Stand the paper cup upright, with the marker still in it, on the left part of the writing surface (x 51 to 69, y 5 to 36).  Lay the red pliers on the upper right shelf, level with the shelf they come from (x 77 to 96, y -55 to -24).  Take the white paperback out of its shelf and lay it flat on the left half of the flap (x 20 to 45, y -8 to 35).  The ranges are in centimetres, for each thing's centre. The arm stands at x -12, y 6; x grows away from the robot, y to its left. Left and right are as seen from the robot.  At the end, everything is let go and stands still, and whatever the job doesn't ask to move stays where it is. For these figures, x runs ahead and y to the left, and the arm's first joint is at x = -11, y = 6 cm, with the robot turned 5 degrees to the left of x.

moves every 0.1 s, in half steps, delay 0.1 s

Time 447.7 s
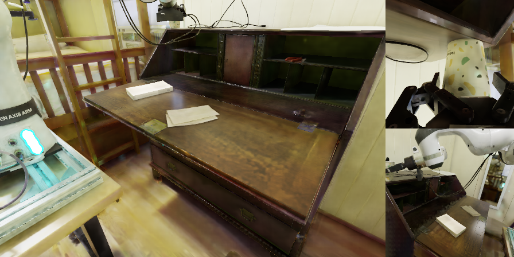C529 R471494571507544589400501507088e406443421

R503506515499504502460
R503506513500504500460
R502506510500502500460
R502502505500502500460
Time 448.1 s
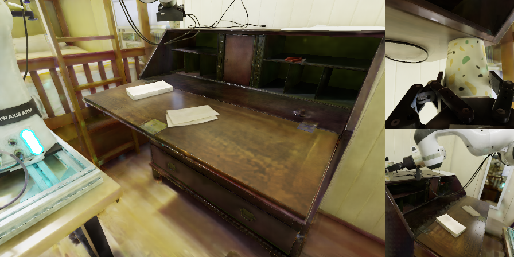C529 R471494572508544589400500509076e406444422

R503500499500500500460
R501490494
R501482489
R500478487
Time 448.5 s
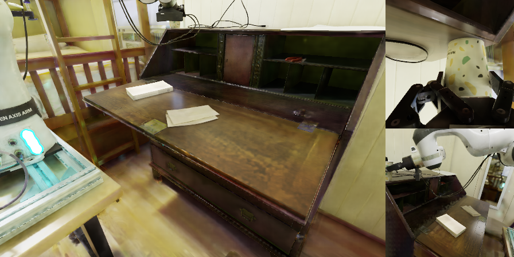C529 R472494573509544589400500509076e406445423

R498474486
R496476487
R493480487
R491482487
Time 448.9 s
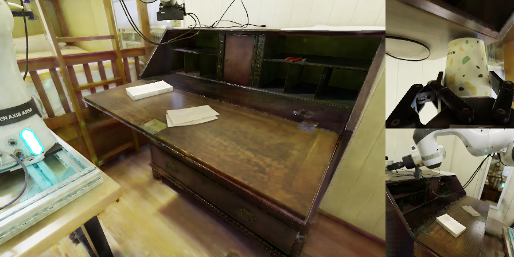C529 R473493573509544589400501510076e406445423

R491484487
R492484485
R492484485
R492488485
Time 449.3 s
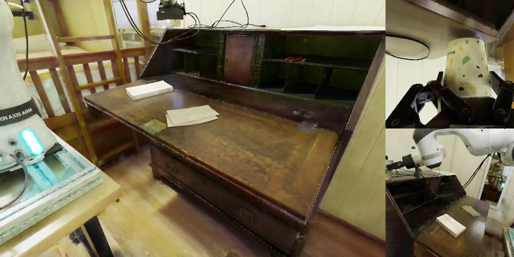C529 R472492573509543590401501510076e405444423

R491494487
R491502487
R494506490
R496506494
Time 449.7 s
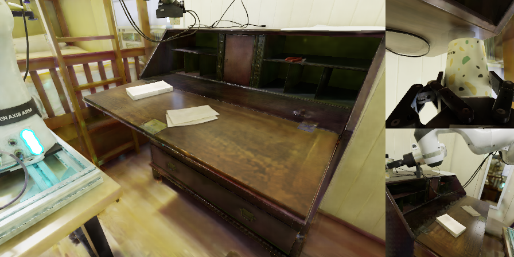C529 R472490572509544589400501510076e405443422

R497504496
hold
hold
hold
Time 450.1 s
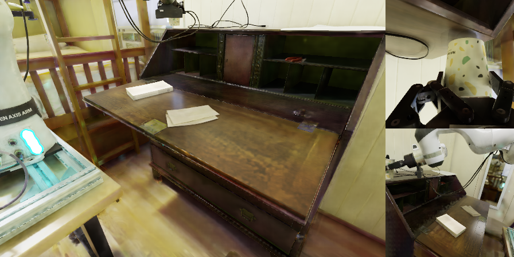C529 R471491571508545589400501509076e405442421

R503498504
R503498504
R501498503
R501498503
R501498503
R501498503
R500498491
R499498479
R496496446
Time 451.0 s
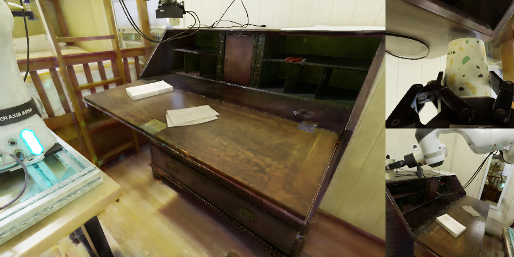C529 R472491571508544589400500509076e405441420

R492496415
R486496385
R483496366
R477496356
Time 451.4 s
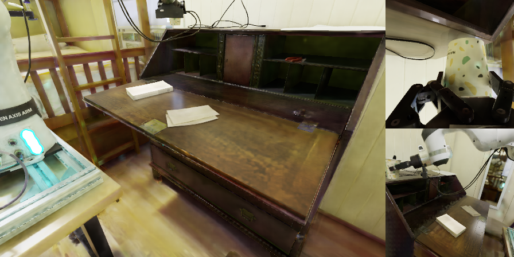C529 R473490559509543590401500510076e404434413

R472498351
R471518364
R470538379
R473582412
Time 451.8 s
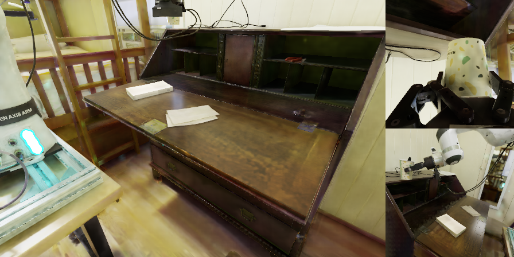C529 R472490543509543590400500510076e402426403

R478616442
R486642466
R492652480
R500656491
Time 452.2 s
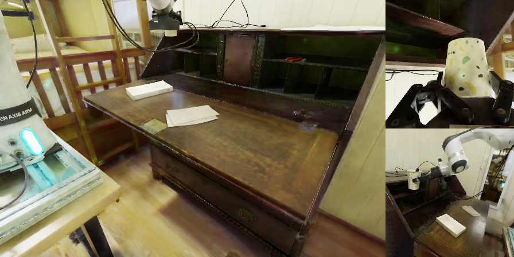C529 R468505534508544590400499509076e401424400

R506658496
R510660498
R513660497
R514652498
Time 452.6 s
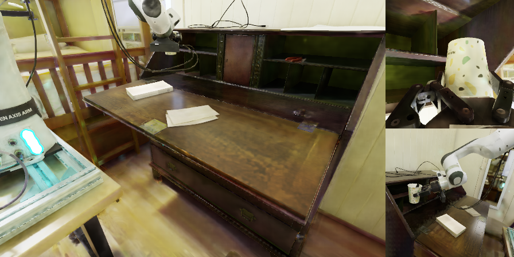C529 R467528532507544590400499508076e406429406

R515642501
R516620504
R516602508
R517578511
